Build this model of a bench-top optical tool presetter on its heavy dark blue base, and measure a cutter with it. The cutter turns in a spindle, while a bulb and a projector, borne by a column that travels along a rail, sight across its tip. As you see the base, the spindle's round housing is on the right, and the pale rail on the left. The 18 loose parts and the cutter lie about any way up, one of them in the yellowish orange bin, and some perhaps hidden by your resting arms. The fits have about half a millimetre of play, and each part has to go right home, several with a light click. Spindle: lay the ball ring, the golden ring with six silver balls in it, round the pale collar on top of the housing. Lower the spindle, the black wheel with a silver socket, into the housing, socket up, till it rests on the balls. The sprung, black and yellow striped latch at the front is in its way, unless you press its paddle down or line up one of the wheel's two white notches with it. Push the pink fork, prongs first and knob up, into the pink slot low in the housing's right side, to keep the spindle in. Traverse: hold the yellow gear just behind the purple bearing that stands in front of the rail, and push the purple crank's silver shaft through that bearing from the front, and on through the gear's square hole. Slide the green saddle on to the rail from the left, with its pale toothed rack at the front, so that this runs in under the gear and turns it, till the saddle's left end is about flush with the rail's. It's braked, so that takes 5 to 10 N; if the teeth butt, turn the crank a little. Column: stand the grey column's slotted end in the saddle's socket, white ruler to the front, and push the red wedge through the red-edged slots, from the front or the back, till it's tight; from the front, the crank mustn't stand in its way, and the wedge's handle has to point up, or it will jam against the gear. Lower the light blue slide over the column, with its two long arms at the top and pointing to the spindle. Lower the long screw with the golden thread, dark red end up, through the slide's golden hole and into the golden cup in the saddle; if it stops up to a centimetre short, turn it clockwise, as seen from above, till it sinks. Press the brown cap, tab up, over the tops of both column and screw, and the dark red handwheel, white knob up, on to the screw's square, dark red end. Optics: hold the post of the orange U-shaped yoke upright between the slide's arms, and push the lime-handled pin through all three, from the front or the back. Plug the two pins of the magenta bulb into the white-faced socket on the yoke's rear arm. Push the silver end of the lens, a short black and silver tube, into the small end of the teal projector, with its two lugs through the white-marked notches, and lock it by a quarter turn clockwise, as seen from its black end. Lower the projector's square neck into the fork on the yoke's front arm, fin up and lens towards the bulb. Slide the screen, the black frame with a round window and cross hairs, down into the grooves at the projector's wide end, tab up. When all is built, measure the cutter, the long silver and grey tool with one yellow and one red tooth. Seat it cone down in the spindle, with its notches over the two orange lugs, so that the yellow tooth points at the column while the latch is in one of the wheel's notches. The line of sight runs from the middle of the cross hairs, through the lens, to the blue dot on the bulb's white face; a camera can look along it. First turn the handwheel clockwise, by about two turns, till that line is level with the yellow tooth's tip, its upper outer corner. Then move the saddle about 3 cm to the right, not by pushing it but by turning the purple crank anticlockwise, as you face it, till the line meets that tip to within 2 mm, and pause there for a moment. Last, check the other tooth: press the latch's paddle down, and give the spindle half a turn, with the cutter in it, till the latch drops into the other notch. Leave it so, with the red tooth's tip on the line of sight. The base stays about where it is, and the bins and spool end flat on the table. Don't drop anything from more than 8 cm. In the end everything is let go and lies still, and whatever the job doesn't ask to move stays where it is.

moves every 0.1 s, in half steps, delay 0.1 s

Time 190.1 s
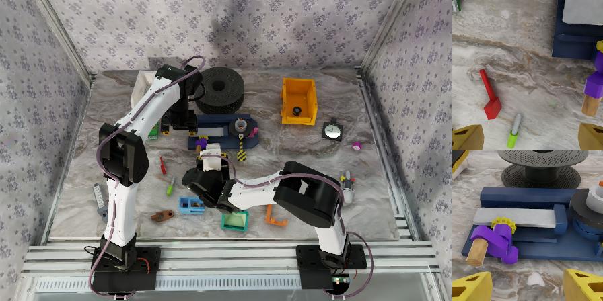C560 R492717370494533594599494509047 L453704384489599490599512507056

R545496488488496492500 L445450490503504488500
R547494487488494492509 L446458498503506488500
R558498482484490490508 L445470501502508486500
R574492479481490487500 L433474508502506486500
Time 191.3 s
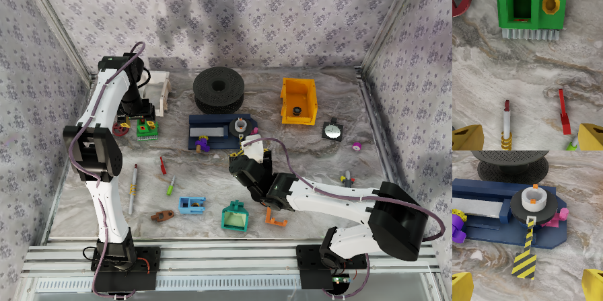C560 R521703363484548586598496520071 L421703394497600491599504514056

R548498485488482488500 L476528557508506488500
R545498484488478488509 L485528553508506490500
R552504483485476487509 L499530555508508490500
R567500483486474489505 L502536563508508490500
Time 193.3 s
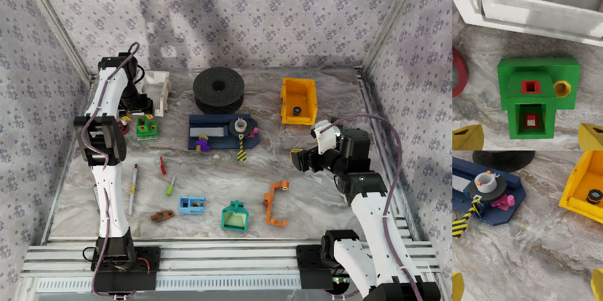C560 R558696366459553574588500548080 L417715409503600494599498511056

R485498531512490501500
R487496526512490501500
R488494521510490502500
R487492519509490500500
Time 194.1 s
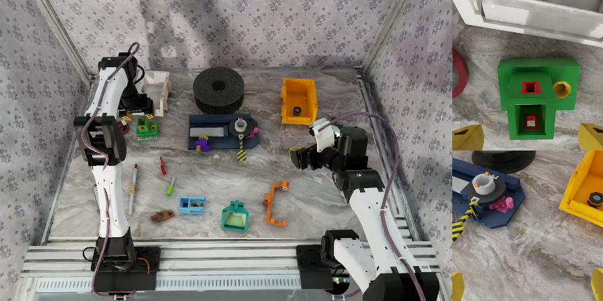C560 R557696369458552575587500549080 L417715409503600494599498511056

R492492510507494501500
R494494505
R497496503
hold
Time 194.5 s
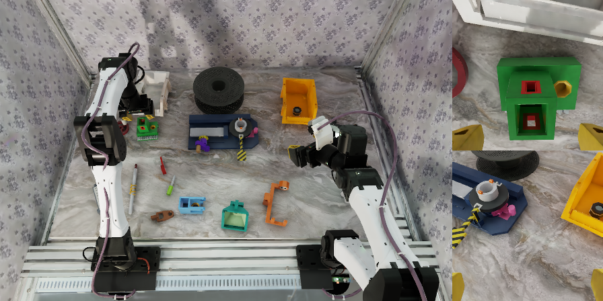C560 R556695370456549575586498552080 L417716408503600494599498511056

R499504498
R501506497
R501504497
hold
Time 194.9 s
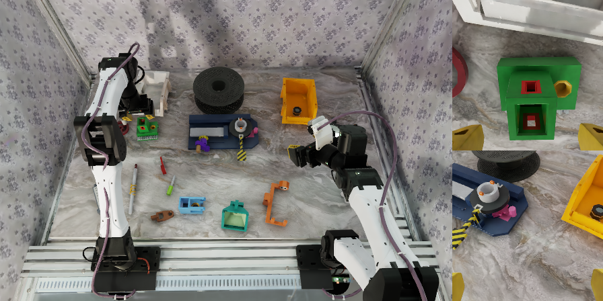C560 R556695370455549575585498552080 L417716408503600494599498511056

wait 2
L503518497
L506534493498502501500
L506530495
L506514508507502501500
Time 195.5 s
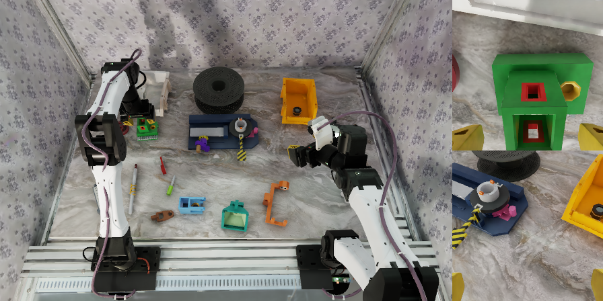C560 R556695370455549575585498552080 L417723406503599488599498511056

L507508515511502499500
L505508511509502500500
L505498511509502500500
L506492513509502500500
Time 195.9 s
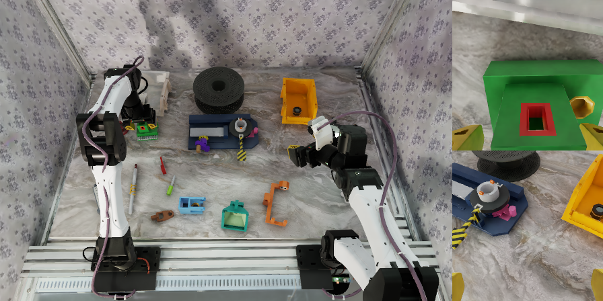C560 R556695370455549575585498552080 L417727406503599489599498511056

L505492511509502500500
L506496508507502501500
L505494506506502499500
L506492508506502499500
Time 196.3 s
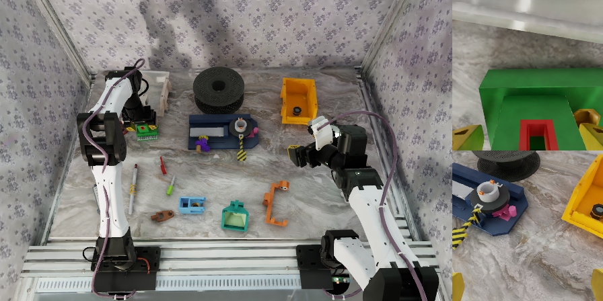C560 R556695370455549575585498552080 L417729406503599490599498511056

L506494508506502499500
L507494506506502499500
L505494506505502502500
L505494506504502500482
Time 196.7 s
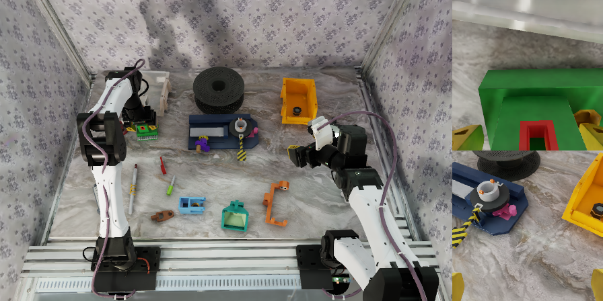C560 R556695370455549575585499552080 L417729406503599490599498511056

L505494506504502500482
L507494506504502500490
L506494504
L503494503
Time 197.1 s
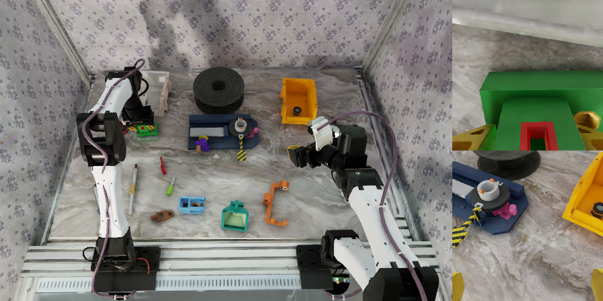C560 R556695370455549575585499552080 L417729406503600491599498511040

L503496503
L503496503502500499481
L503496503502500499482
L501496502502500499488
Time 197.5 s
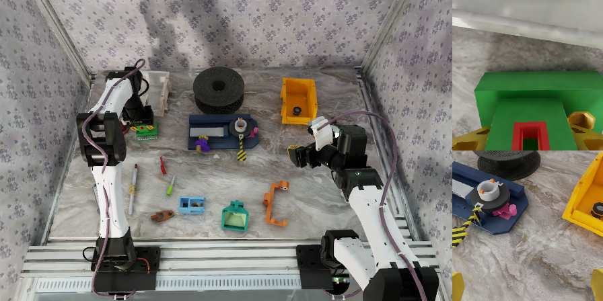C560 R556695370455549575585499552080 L417729407503600491599498511034

L500496500500500500488
L500496500500500500488
L500496500
L500496500
L501496502
L500496500
L501496502
L499496503
L500496504
L500496504
L500496504
L500496504
L502496504
L500496504
L499496503
L501488502
L501482502
L500474500
L500470496
L501460488
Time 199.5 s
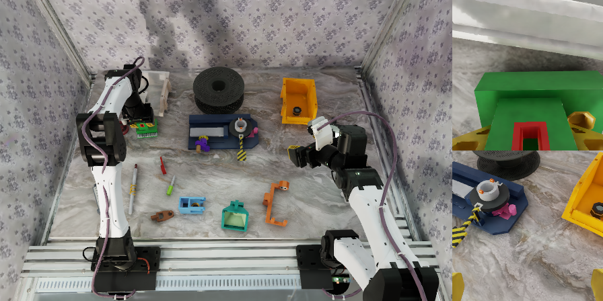C560 R556695370456549575586498552080 L417726409503600495599497511034

L501452482
L510440478
L521436473494502501490
L548456465492506501490
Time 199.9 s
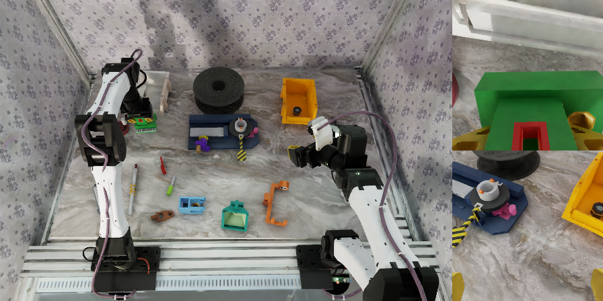C560 R556695370456549575586498552080 L418719409503600496599497510034

L573478458492508501490
L583488456494508501490
L582504454496506502490
L568506465501502502490
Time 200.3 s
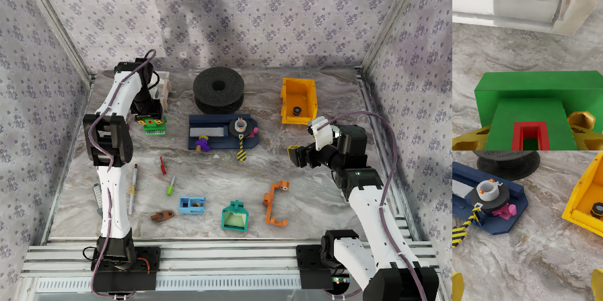C560 R556695370456549575586498552080 L431722404502599489600498504034

L547498483507500501490
L533498496511498499490
L525498497511498499490
L515492495509496500490
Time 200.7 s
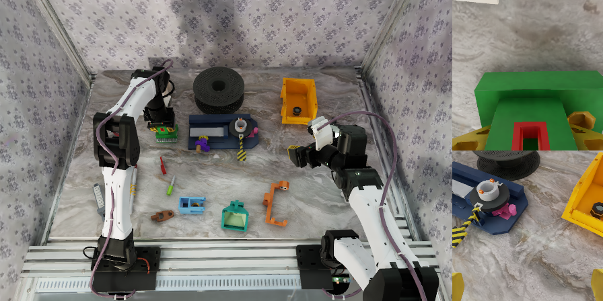C560 R556695370456549575586498552080 L438728402502599488600499502034

L521484497509498500490
L523480498509498500490
L525480497509498500490
L523482494506498499490
